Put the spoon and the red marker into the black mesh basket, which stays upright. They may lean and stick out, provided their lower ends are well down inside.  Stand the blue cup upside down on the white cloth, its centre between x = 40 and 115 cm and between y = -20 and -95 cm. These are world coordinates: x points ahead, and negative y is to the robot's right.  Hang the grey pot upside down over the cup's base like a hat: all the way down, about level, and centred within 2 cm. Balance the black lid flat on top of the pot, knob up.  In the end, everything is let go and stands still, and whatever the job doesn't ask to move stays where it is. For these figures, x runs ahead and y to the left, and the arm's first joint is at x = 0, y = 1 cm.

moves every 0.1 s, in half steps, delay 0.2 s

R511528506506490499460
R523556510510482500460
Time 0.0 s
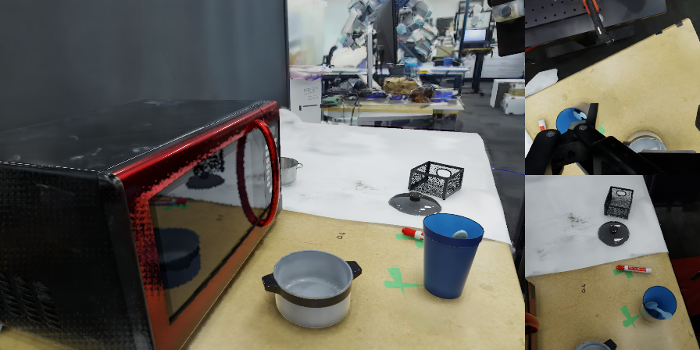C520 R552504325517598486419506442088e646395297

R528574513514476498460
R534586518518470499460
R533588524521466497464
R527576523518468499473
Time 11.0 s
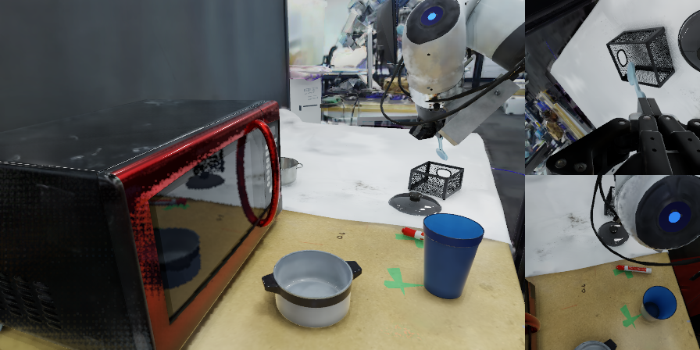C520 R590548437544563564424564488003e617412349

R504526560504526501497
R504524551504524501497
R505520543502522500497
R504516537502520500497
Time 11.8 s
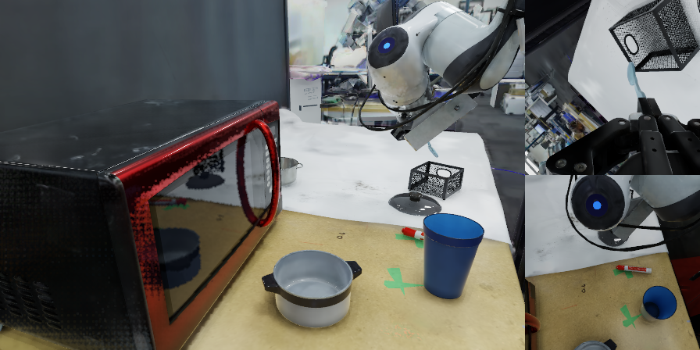C520 R591553455552559561423563505003e612424360

R506508511498514500497
R506508511498514500497
R507506507498512500497
R506504501496512499497
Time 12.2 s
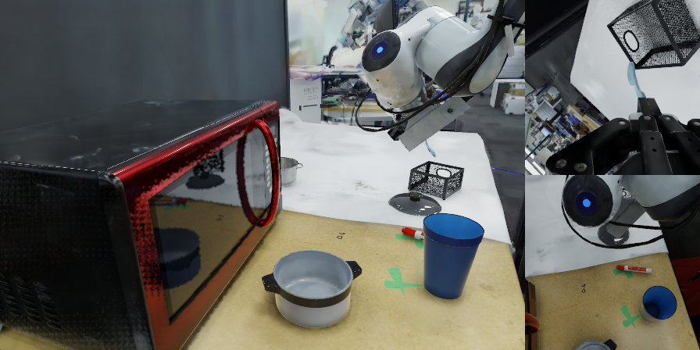C520 R591554458554559560422562509003e612426362

R507504495496510499497
R505502493496510497497
R506500491496508497497
R506500491496508497497
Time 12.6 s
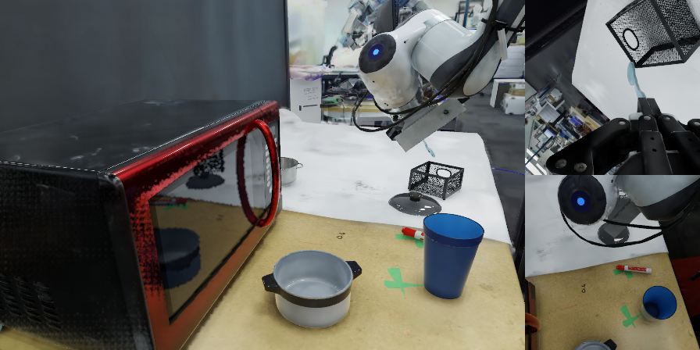C520 R591554460555558560422562510003e611428363

R502500490496506499497
R499500492
R499500496
hold
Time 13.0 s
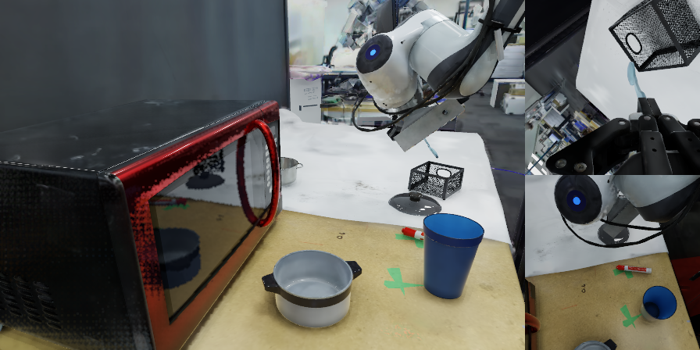C520 R592554459557559558423562513003e611428363

hold
hold
hold
hold
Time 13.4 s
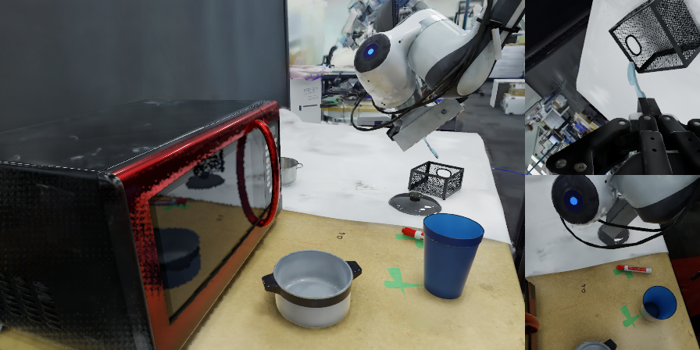C520 R592554459557559557423563513003e611428363

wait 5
R499528504497504506497
R501550508496510510497
R500566512494512513497
R498558512496510513497
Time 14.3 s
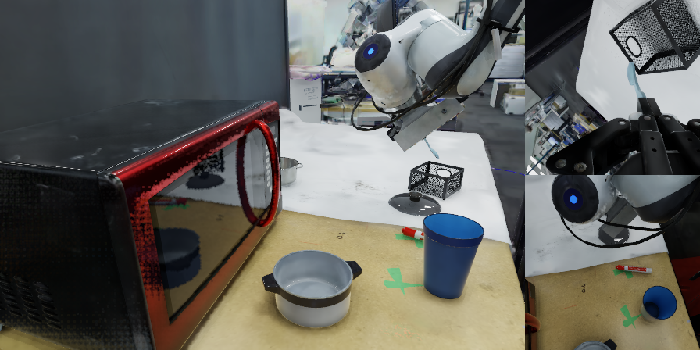C520 R592555459558560556423563513003e611429364

R496554513498508514497
R494546513498508514497
R492542511500508514497
R492538509500508514497
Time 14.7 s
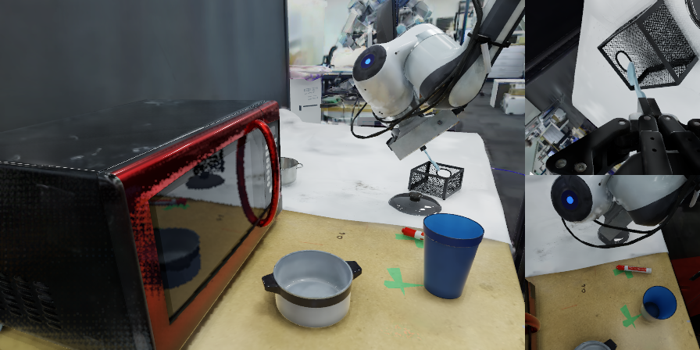C520 R594563460558563551422560515003e611434368

R493534507500506512497
R493530505500506512497
R493528505500506510497
R493526505500506510497
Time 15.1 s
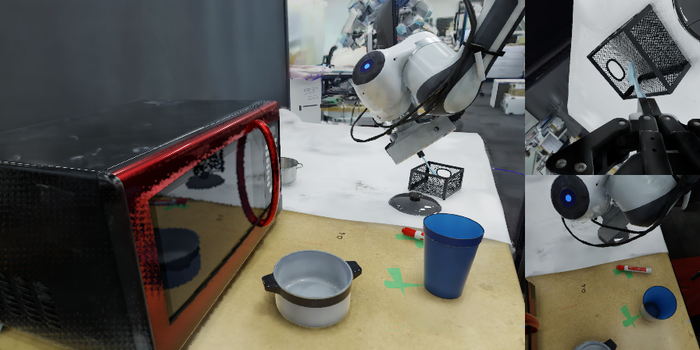C520 R594568461557566549420558516003e611437370

R493526505502506511497
R491520505502504511497
R493514503503504509497
R494510501503504509497
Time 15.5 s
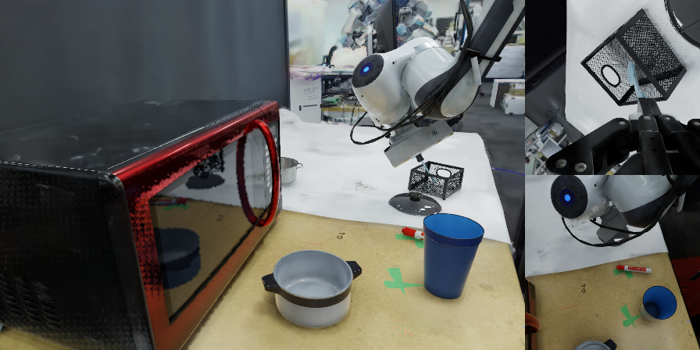C520 R594571461557568547419556517003e611439371

R494506501503502507497
R492506501503502507497
R494506501503502507497
R494506499503502507497
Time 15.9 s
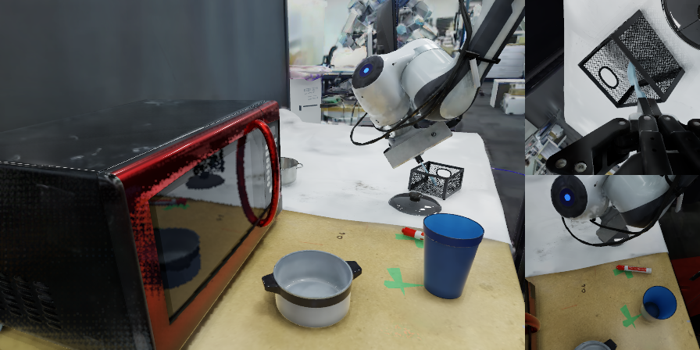C520 R594571462556568547419556517003e611439371

R496506499
R496506499
R496506499
R498504500
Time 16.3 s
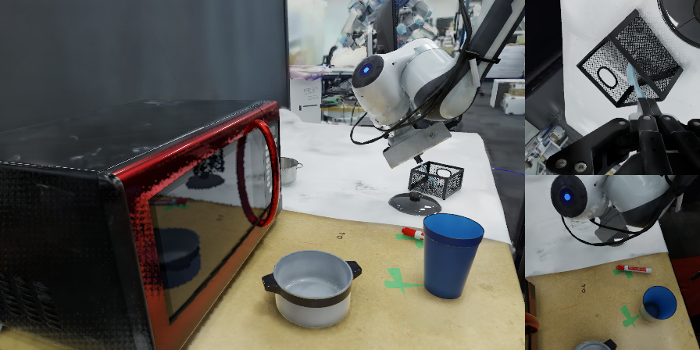C520 R593571462556568547418554519003e611439371

R498504498
R498504498
hold
hold
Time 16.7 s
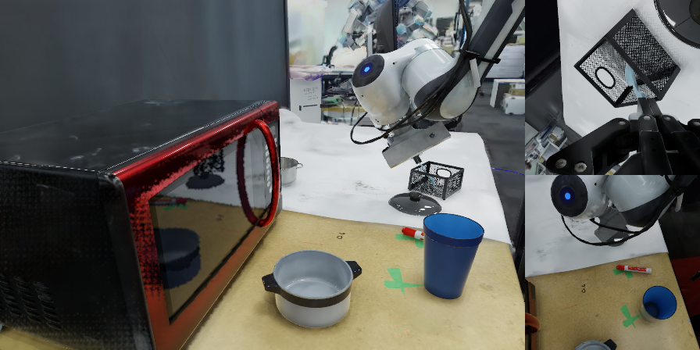C520 R593572462555569547417553519003e611439371

hold
hold
hold
hold
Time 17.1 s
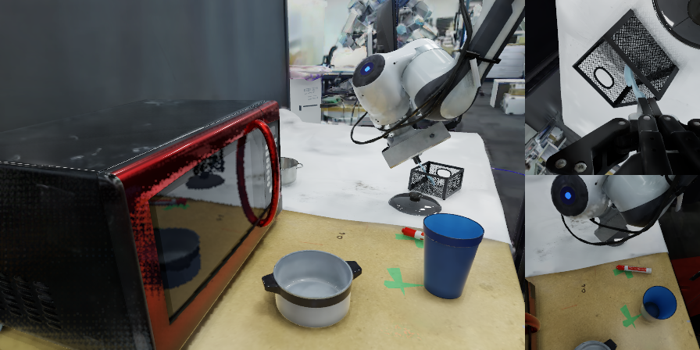C520 R592572462555569547417553519004e611439371

hold
R502500498500500498521
R502500498500500498521
R504500499500500498520
R505490505501500496512
R504482511
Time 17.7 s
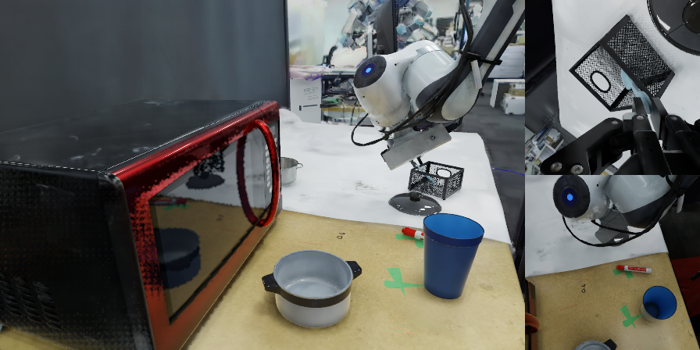C520 R592574461554570546416552518017e611440372

R502482511
R502482511
R501482508
R501486504
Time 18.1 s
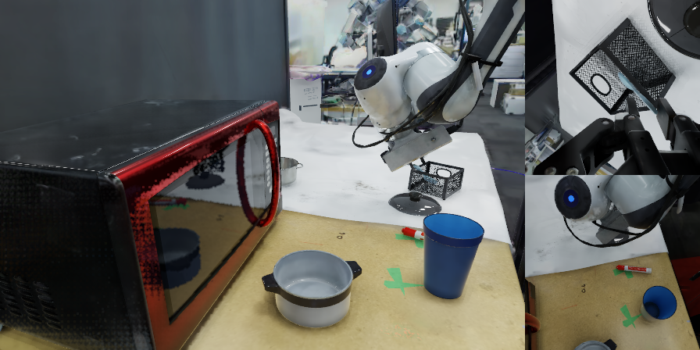C520 R593574461554570546417552518025e611440372

R504488501
R502494498
R500498498
R484460473496502501540
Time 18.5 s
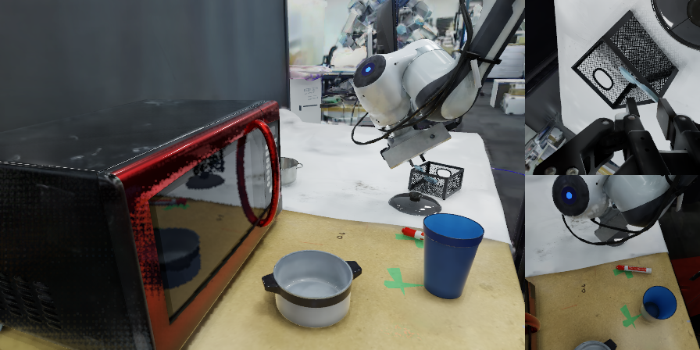C520 R593572462554570547417552519025e611439371

R465422452493504503540
R463398415482510513540
R470388386470516519540
R487394368461520526540
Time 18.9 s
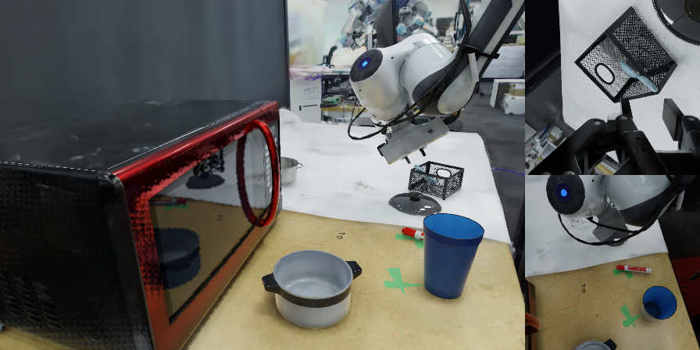C520 R590567460555570546417553518040e612436369

R502402365457522529535
R510414364454522533526
R512420366454522533518
R507434373458522532509
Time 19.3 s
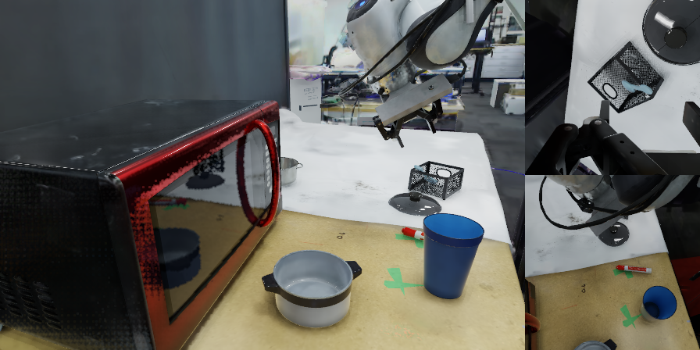C520 R584552445549582528413546518075e617422361

R502444381461522530500
R500462403470518523500
R495474406469518525500
R492482403467520527500
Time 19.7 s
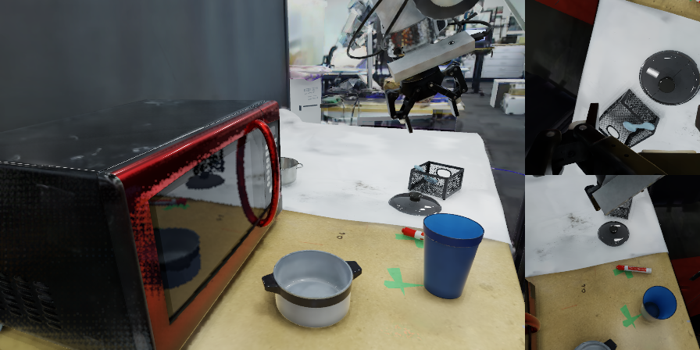C520 R584542428538592506409536518088e625412353

R495488422472516524500
R493496422471518526500
R487504417469520527500
R487506433474516522500
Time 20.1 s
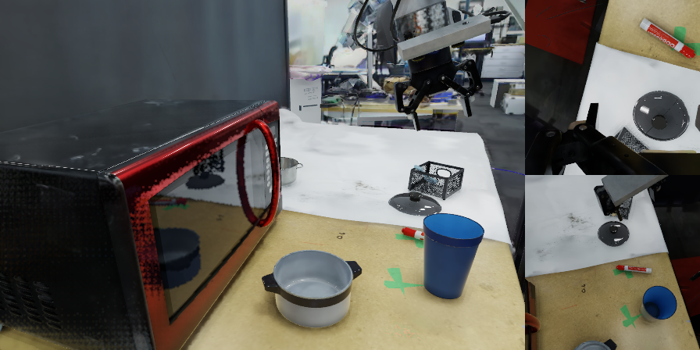C520 R583540416527596489406529520088e629408349

R485516433474518524500
R479526430473520528500
R480526440478518525500
R477538443477520527500
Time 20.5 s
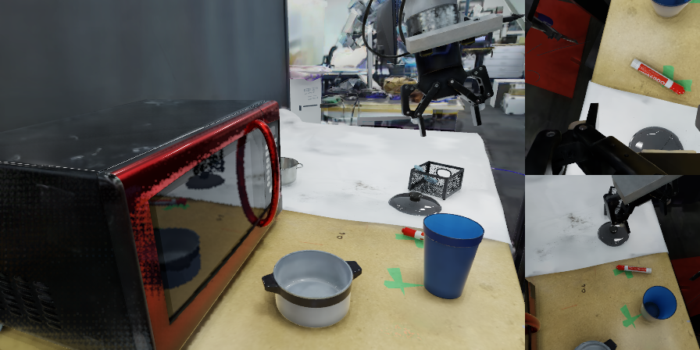C520 R581542406518595476405523522088e631407348

R470550446477520529500
R468554450477520529500
R466562450477522529500
R463564451477522529500
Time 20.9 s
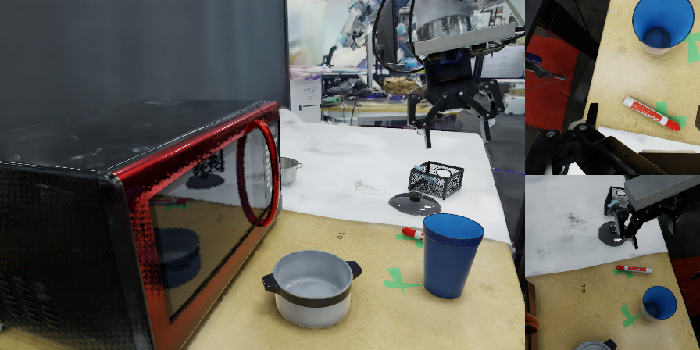C520 R579547394504592461405516526088e633408350

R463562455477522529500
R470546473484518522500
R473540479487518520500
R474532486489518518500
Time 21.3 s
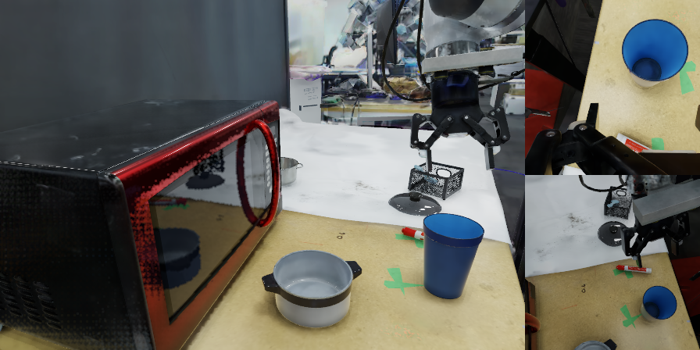C520 R575555385492586450405509531088e635411355

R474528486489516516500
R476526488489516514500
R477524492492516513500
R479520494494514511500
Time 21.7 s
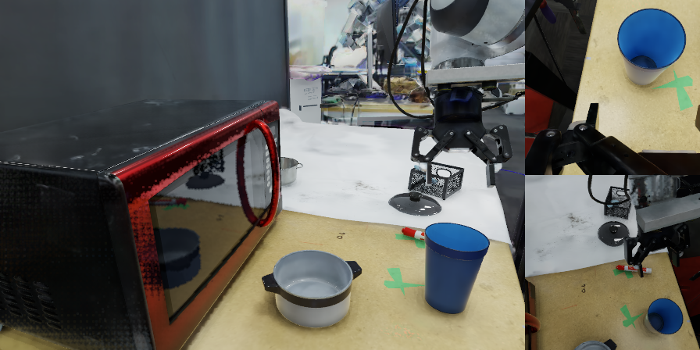C520 R574560381484582445406505534088e636415360

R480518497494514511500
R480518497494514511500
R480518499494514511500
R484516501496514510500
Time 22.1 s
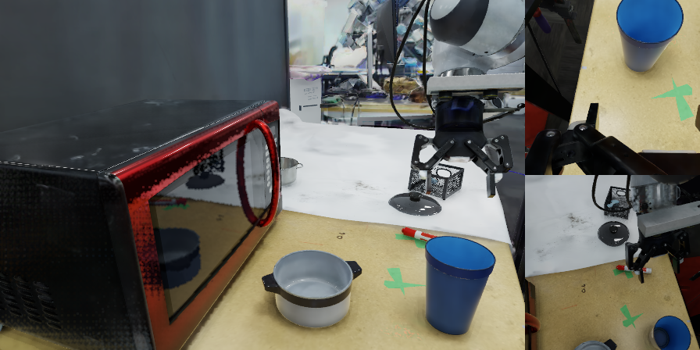C520 R572562378480579442407504536088e637417363

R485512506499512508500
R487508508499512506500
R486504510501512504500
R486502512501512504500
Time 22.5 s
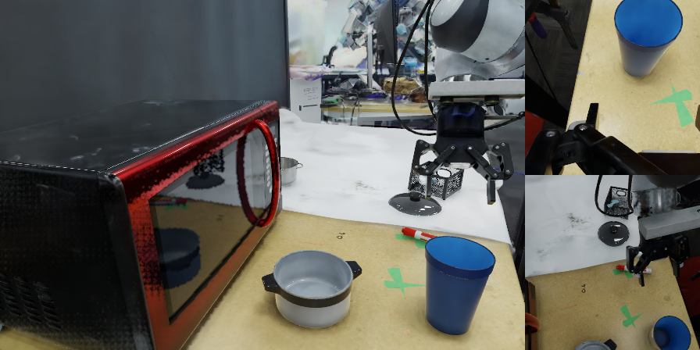C520 R572564376478577440407502537088e638419364

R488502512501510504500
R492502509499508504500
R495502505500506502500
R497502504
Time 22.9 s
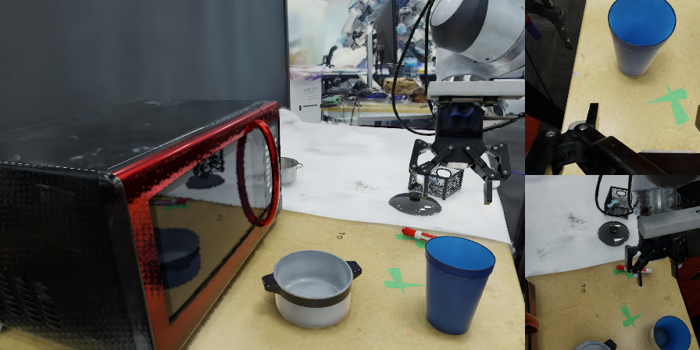C520 R570564377475577441408501540088e639419365

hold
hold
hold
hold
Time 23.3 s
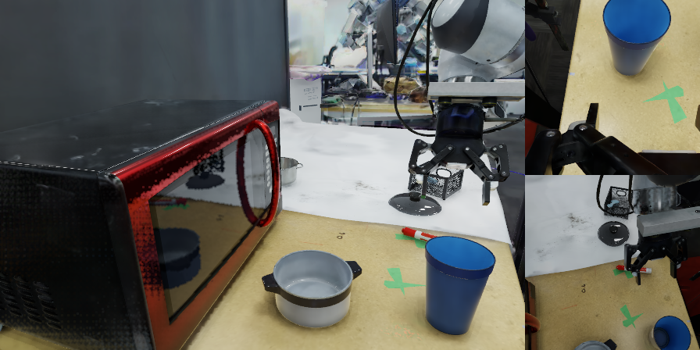C520 R570564378473577442409500542088e639419365

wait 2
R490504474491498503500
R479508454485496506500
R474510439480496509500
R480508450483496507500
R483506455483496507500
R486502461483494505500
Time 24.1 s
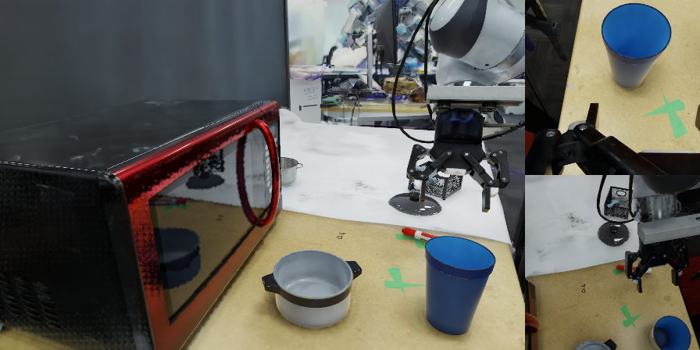C520 R567565373472573438409500541088e639421367

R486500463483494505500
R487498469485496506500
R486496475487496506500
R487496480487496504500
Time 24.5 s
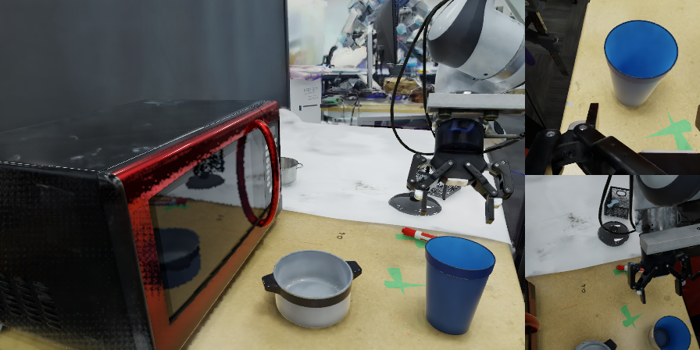C520 R566567367471569433408500540088e639424369

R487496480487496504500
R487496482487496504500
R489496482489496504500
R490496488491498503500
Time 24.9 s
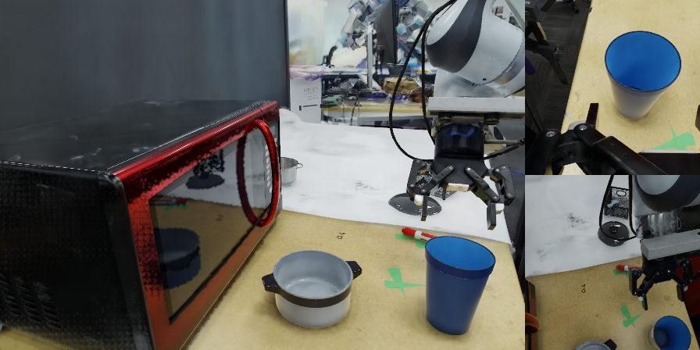C520 R564567363470565431408500539088e639426371

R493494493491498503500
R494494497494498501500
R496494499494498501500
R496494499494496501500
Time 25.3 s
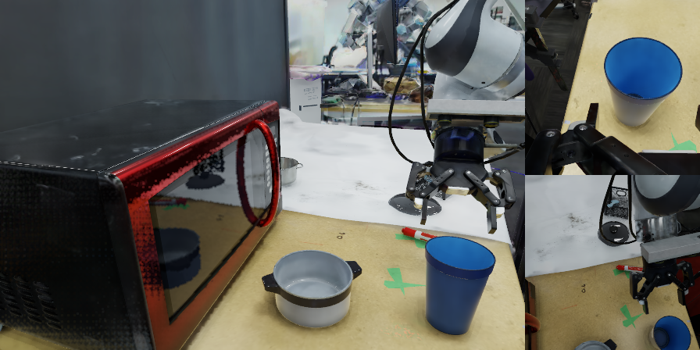C520 R563568362469564429408500539088e640427372

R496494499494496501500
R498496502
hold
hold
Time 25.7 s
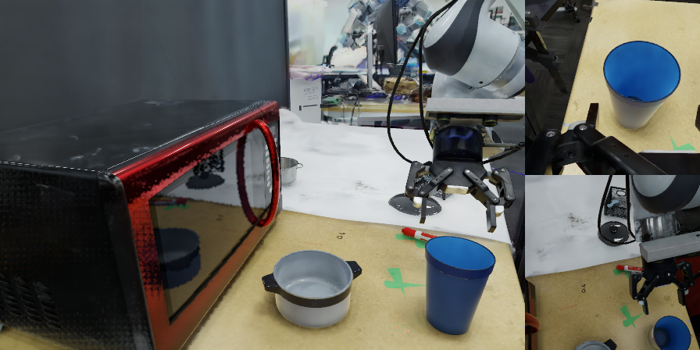C520 R563567362469562428408500539088e640427372

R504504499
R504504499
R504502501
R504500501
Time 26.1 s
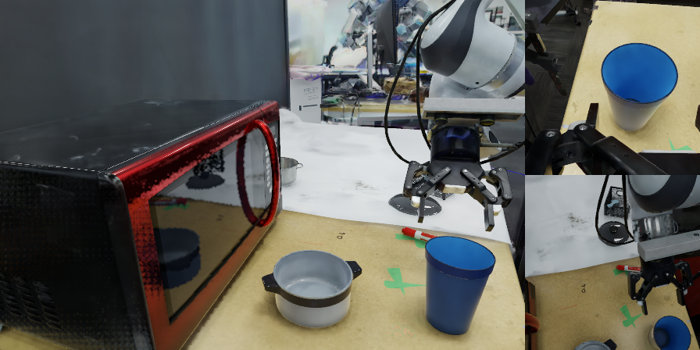C520 R562567362470561427408500538088e639428372

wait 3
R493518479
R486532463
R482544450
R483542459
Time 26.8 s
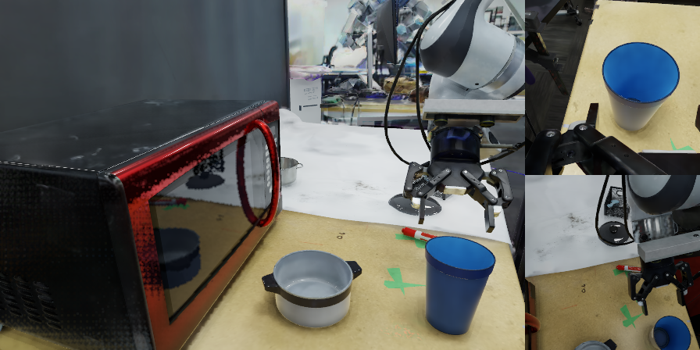C520 R562567361470561426407500538088e638428373

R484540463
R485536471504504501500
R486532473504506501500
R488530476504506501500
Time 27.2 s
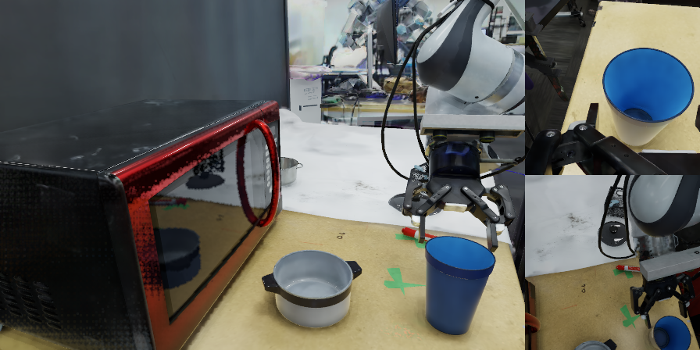C520 R560572355472560425407501536088e636431375

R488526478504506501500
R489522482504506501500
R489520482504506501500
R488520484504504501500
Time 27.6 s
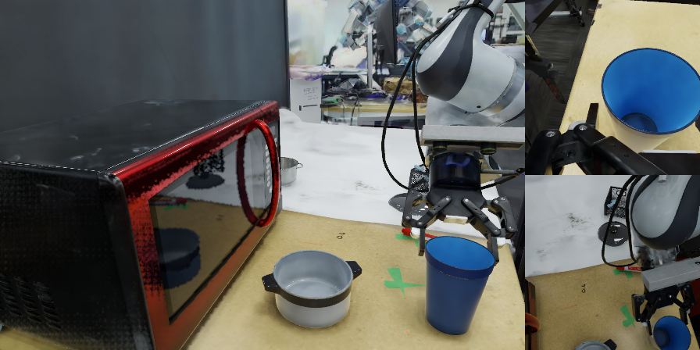C520 R559575351472560425407501536088e635434376

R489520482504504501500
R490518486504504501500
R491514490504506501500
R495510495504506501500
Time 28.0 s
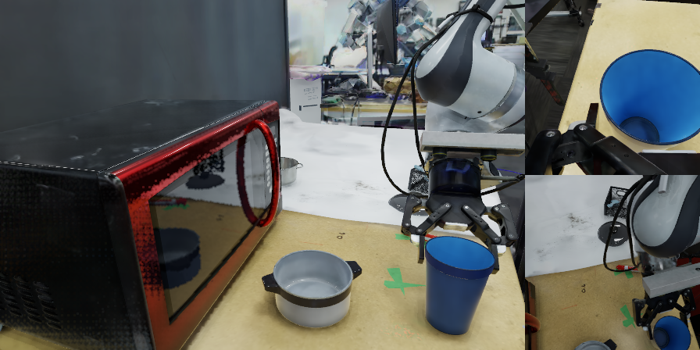C520 R558577349472560425407501536088e634435377

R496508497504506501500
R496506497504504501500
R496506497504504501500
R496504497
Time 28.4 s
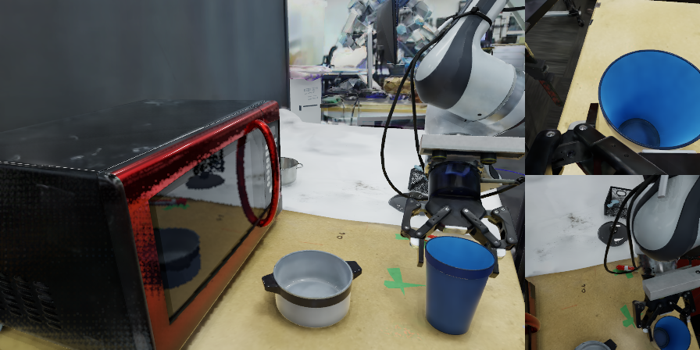C520 R558578349472561426407501536088e634436377

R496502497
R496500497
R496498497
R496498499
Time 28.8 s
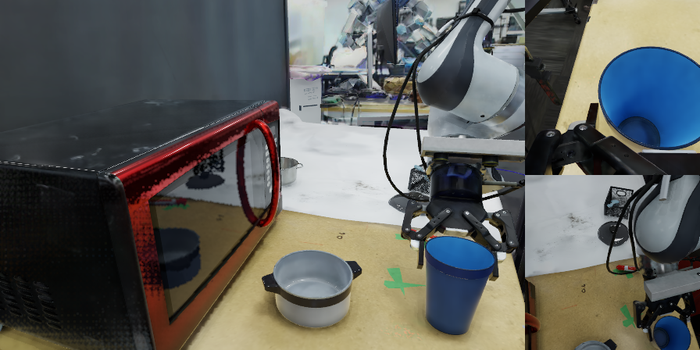C520 R558579349470562427407500538088e633436377

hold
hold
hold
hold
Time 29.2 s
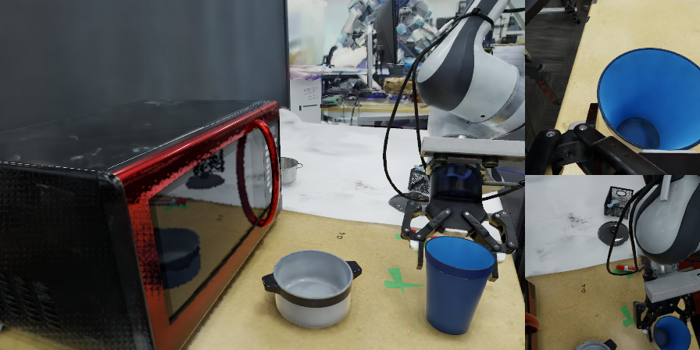C520 R557579348470562427407500538088e633436377

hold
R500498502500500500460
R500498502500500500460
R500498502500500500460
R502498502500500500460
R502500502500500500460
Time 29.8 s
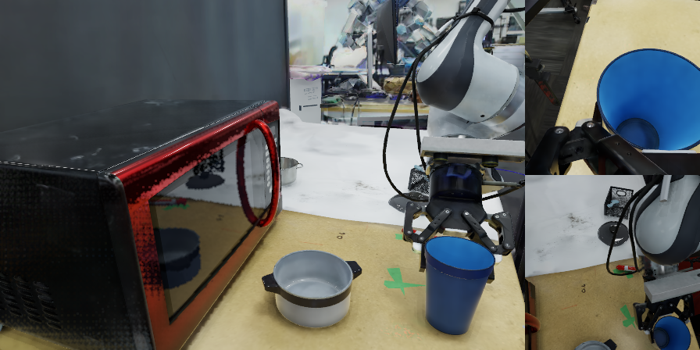C520 R557578348470562427407500538080e633436377

R502498502500500500460
R502498502
R502500502
R502500502
R502500502
R498468512509502497490
R496438524519502495490
R495440542534502491490
